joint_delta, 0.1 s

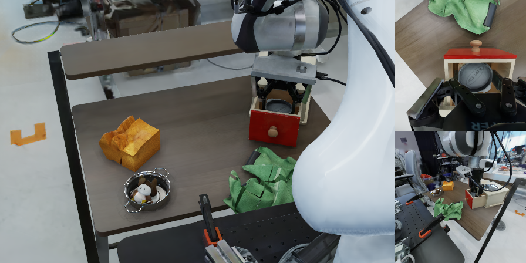R joints -7 42 -2 -107 1 148 16, 612 -99 82, -3 1 -100, 44 90 -1, 66. Camera -364 319 898, 74 -17 -65, -22 -98 0

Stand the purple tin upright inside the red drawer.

R498526503513505529496501
